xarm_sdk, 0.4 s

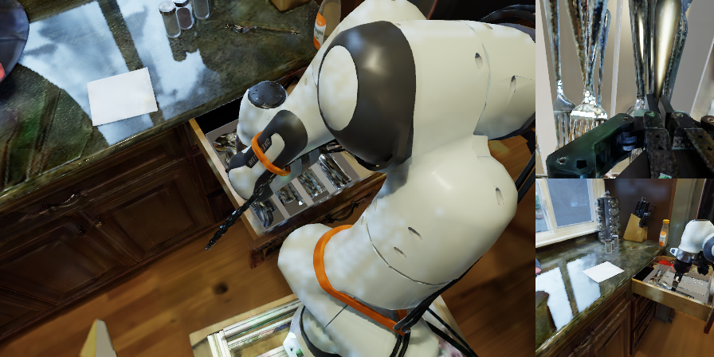R 395 30 -93, 8 11 -99, -23 97 9, 7. Camera -40 150 780, 42 -17 -89, -36 -93 1
arm.set_servo_cartesian([394.6, 29.8, -93.2, 174.7, 5.7, -167.0])
arm.set_gripper_position(65)

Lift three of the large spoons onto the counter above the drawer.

arm.set_servo_cartesian([400.0, 27.1, -8.4, 179.0, 5.4, -165.8])
arm.set_gripper_position(0)
